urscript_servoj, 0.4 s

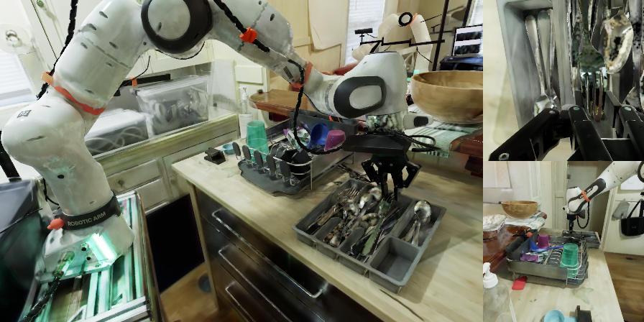R joints -7 47 -13 -82 -1 135 -32, 708 -256 84, 4 -20 -98, -28 94 -20, 23. Camera 172 -647 495, 30 84 -44, 92 -38 -10
servoj([-0.1307, 0.8150, -0.2244, -1.4391, -0.0210, 2.3486, -0.5565])
rq_move(186)

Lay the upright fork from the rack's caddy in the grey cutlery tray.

servoj([-0.1450, 0.9008, -0.2157, -1.3384, -0.0039, 2.3424, -0.5396])
rq_move(254)
